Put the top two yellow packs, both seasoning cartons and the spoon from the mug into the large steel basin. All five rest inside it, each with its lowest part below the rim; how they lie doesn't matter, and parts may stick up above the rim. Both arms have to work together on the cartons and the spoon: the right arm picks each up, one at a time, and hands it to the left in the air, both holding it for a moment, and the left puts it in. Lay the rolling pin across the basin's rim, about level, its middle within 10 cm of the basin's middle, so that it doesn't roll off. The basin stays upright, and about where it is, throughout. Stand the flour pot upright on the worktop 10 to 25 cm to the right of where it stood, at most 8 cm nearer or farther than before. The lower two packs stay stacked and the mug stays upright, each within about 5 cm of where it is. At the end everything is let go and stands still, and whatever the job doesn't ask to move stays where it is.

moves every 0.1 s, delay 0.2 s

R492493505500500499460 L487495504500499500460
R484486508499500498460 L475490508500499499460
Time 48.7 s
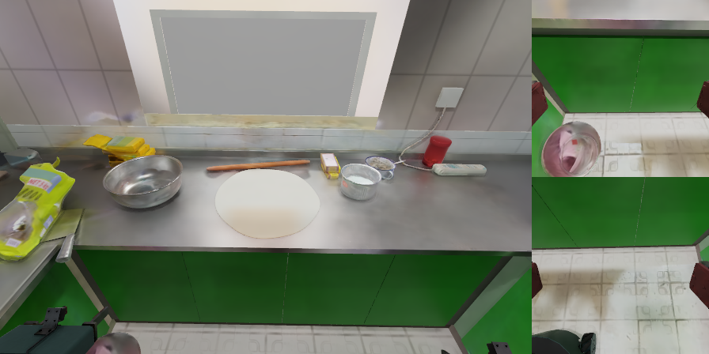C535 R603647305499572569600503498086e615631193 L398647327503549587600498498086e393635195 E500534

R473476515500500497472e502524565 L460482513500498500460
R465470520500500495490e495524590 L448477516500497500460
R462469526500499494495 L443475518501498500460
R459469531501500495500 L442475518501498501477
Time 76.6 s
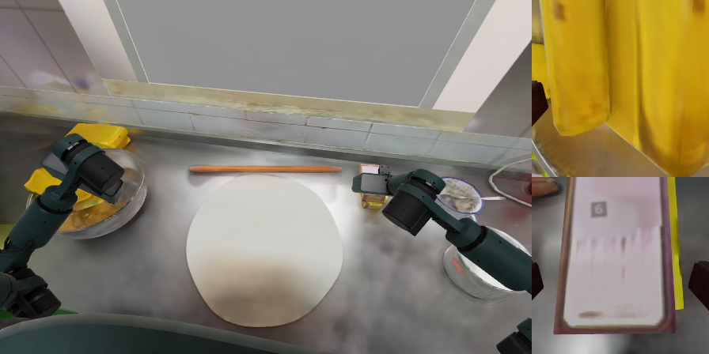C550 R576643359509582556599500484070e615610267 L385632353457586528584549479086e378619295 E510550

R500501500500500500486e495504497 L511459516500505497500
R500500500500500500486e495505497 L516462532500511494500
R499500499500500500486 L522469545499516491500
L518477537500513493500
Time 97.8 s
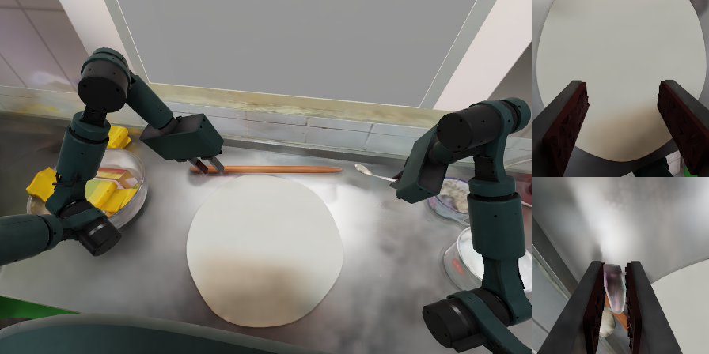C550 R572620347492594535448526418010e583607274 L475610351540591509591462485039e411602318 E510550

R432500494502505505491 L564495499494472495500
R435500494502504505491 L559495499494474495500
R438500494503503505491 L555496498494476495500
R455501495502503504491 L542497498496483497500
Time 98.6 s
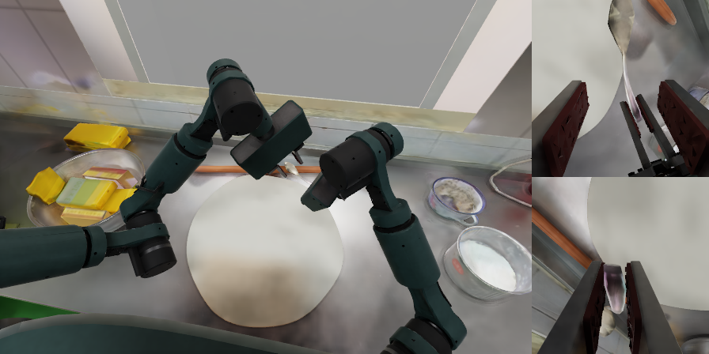C550 R527620344486590541438525426010e559606265 L516608350539590521576456547039e443597310 E510550

hold
L504511501499498499500
L508521502498496499500
L509524502498497500500
L509523503
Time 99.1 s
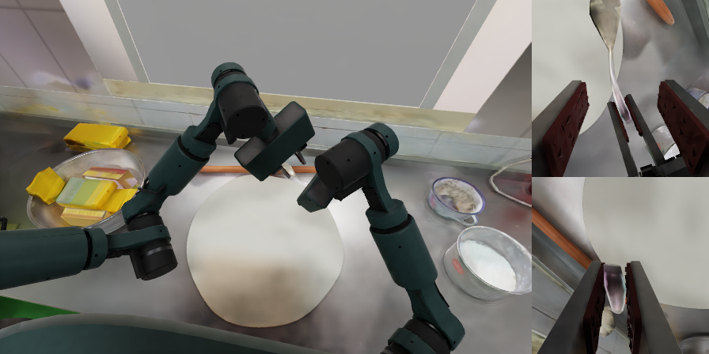C550 R527620344486590541438524426010e558605265 L518611350540589521574455549039e444598309 E510550

L508519503
L507516503
L504509502500500500462
L501504501500500500462
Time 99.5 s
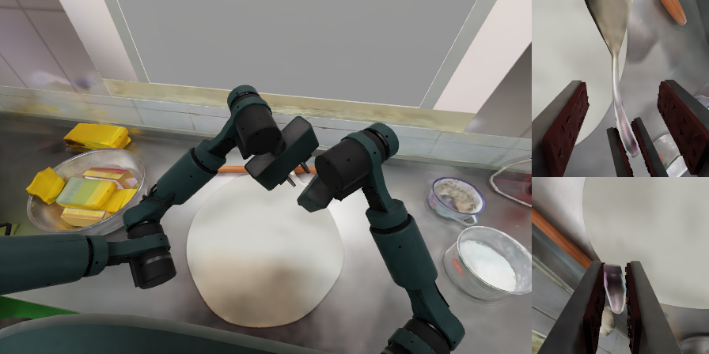C550 R527620344486590541438524426010e558605265 L521619351540589521574455550039e443601307 E510550

L500501500500500500477
L500500500500500499495
L500500500500500500495
hold
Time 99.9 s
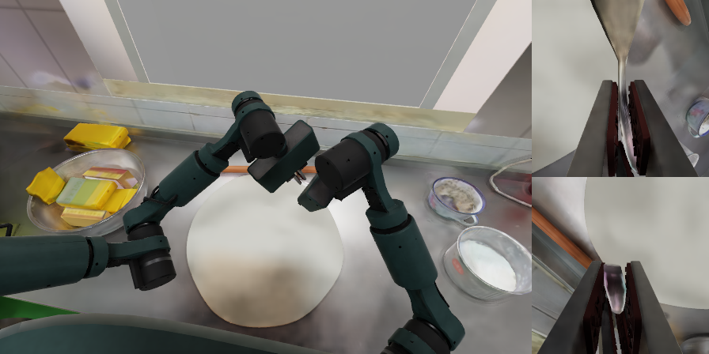C550 R528620344486590542437525426010e558605265 L522621352540589521574455551006e443602307 E510550

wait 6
R500499500500500500521
R500499500500500500521
R502486494500500500511
R505472487
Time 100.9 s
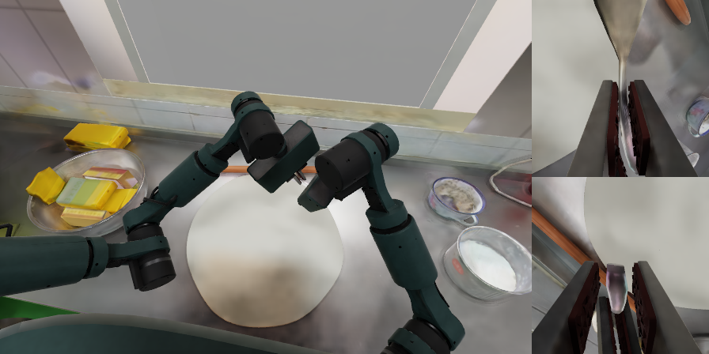C550 R528620344486590541437525426024e558605265 L522621352540589521574455550005e443602306 E510550

R521470481 L486500501500501501496
R536473477 L472499503501503503496
R547485479 L454498505501506506496
R552496482 L442497505501507507496
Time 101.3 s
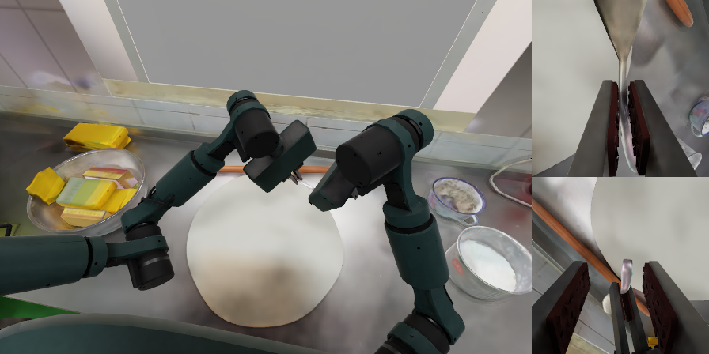C550 R536608336486590541438525426030e560605267 L516621352538590521576457548005e439603308 E510550

R542500486 L437497506501507507496
R530499490 L435497506501508508496
R515499495 L434497506501508508496
R503500499 L434497506501507508496
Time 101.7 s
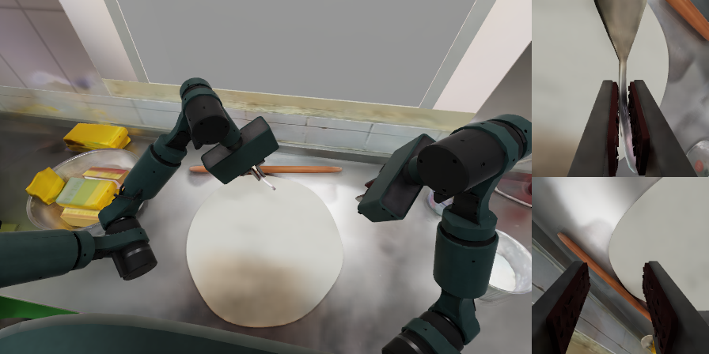C550 R554607330486590542438525426030e566608267 L489619355530594518586465538005e426605312 E510550

L434498505501507508496
L433498504501507507496
L433498503501507507496
L434499502501507507496
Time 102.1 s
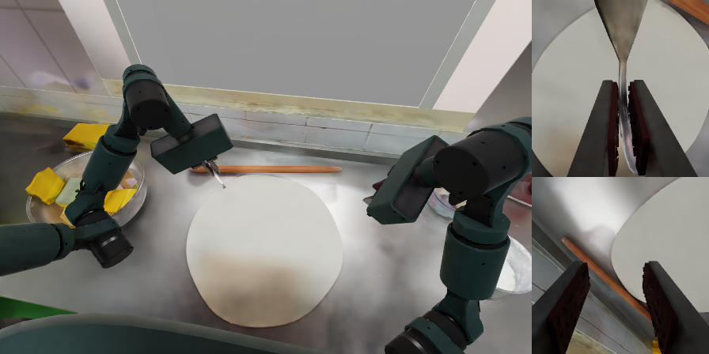C550 R556607330486590542437525426030e568608268 L460618358521596517593475526005e408605315 E510550

L434499501500506506496
L433500500500505506496
L434500499501505506496
L434500499501505506496
